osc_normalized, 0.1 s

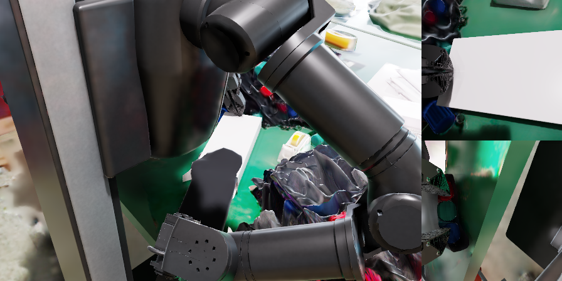R -2 -94 28, 52 44 -73, -50 85 16, 50. L 447 178 53, 34 -17 -93, -47 82 -32, 0. Camera -402 -561 716, 57 59 -57, 72 -70 0

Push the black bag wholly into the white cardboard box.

[0.007, 0.005, 0.000, 0.000, 0.000, 0.000, -0.08, 0.000, 0.000, 0.000, 0.000, 0.000, 0.000, 1.00]
